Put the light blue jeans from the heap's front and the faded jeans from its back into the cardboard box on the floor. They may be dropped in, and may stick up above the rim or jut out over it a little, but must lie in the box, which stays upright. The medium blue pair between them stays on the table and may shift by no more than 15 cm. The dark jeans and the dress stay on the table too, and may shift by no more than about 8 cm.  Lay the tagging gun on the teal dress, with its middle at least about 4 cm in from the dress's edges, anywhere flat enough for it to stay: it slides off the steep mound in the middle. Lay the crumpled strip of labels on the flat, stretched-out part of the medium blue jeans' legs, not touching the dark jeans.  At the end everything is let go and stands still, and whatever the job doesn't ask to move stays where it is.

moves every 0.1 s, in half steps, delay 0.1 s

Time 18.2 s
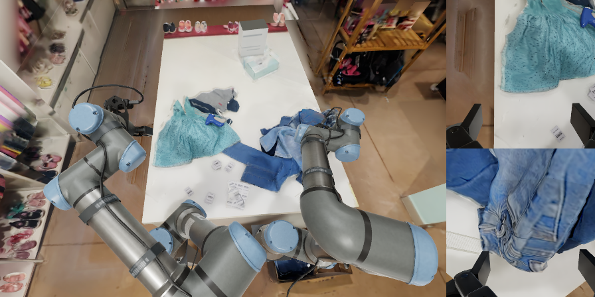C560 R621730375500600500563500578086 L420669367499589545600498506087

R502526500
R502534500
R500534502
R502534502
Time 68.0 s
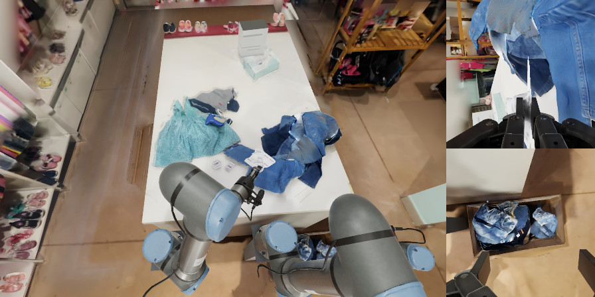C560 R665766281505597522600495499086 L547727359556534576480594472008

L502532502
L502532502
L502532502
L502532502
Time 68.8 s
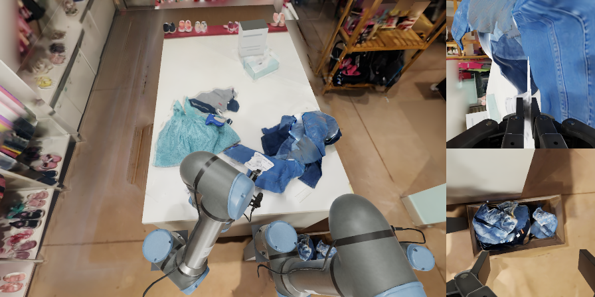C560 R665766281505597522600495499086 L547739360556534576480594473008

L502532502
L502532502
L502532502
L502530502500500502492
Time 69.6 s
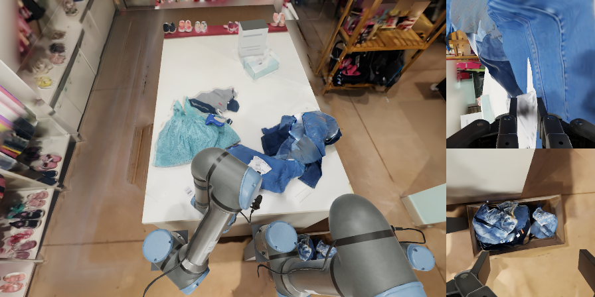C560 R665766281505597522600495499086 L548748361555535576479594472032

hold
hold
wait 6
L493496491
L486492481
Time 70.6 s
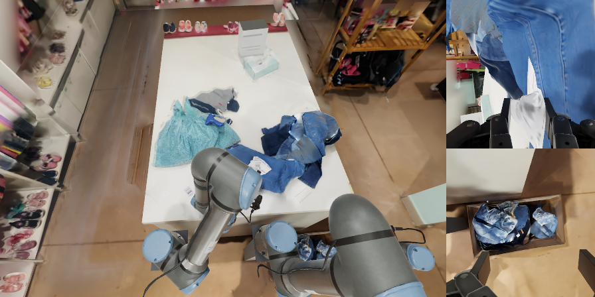C560 R665766281505597522600495499086 L548748360555535576479594472033

L481488474
L481486476
L483486476
L483486476
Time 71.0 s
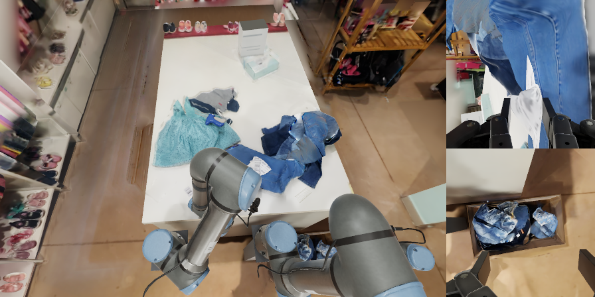C560 R665766281505597522600495499086 L544746356555535576479594472033

L483486474
L481486474
L488490483
L488470483
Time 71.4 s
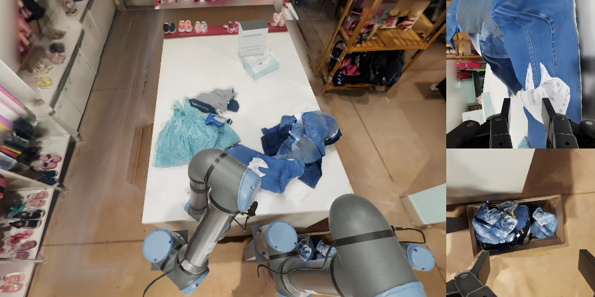C560 R665766281505597522600495499086 L541744352555535576479594472033

L488448481
L481430474
L483430474
L488456483
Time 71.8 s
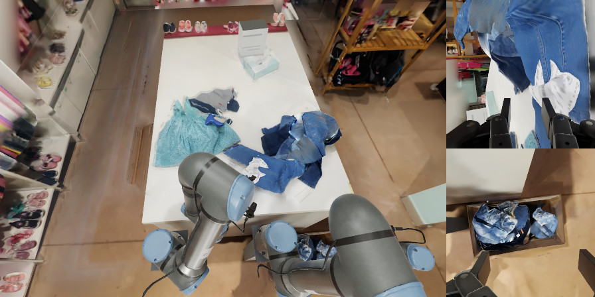C560 R665766281505597522600495499086 L538733348555535576479594472033

L495480492
hold
hold
hold
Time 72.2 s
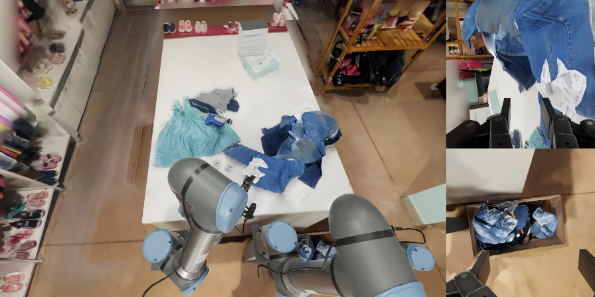C560 R665766281505597522600495499086 L538731347555534576479594473033

hold
hold
hold
hold
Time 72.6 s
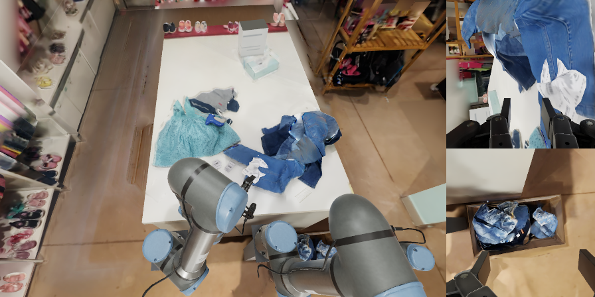C560 R665766281505597522600495499086 L538731347555534576479594473033

hold
hold
hold
hold
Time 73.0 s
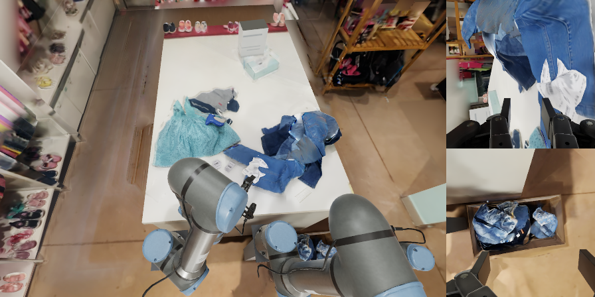C560 R666766281505597522600495499086 L538731347555534576479594473033

hold
hold
hold
hold
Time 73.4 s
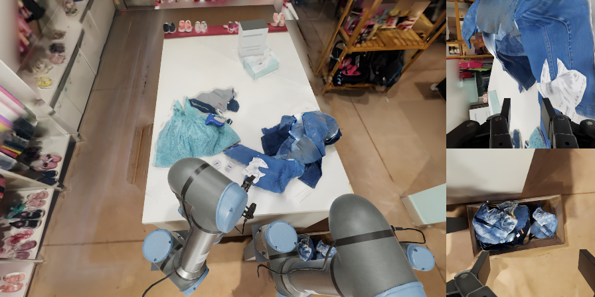C560 R666766281505597522600495499086 L538731347555534576479594473033

done
